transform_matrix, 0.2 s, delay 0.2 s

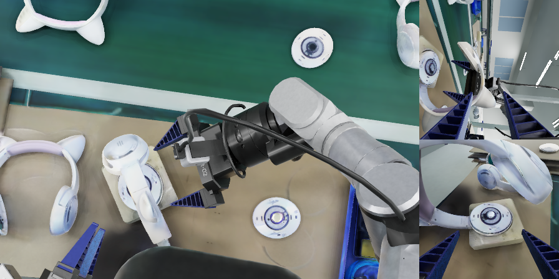R 286 84 75, -41 76 -50, 89 45 -5, 102. L 166 164 204, 97 -23 -8, 10 6 99, 50. Camera 139 -17 1160, 20 3 -98, 16 -99 0
right matrix: -0.191 0.892 -0.411 0.286 0.467 0.450 0.761 0.084 0.863 -0.047 -0.503 0.075; gripper: 0.102
left matrix: 0.226 0.098 0.969 0.166 0.971 0.056 -0.232 0.164 -0.077 0.994 -0.082 0.204; gripper: 0.050

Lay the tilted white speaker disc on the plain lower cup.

right matrix: -0.190 0.891 -0.413 0.301 0.464 0.452 0.762 0.058 0.865 -0.047 -0.499 0.097; gripper: 0.103
left matrix: 0.226 0.096 0.969 0.166 0.971 0.057 -0.232 0.164 -0.077 0.994 -0.080 0.203
